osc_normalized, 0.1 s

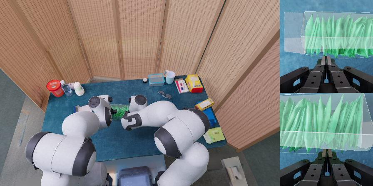R 435 8 115, 19 17 -97, 3 -98 -17, 1. L 432 159 155, 28 -13 -95, -3 -99 13, 1. Camera -126 -22 1228, 57 -2 -82, -2 -100 2

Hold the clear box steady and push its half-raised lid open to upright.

[0.000, 0.000, 0.000, 0.000, 0.000, 0.000, 1.00, 0.039, 0.002, 0.014, 0.002, 0.000, 0.005, 1.00]
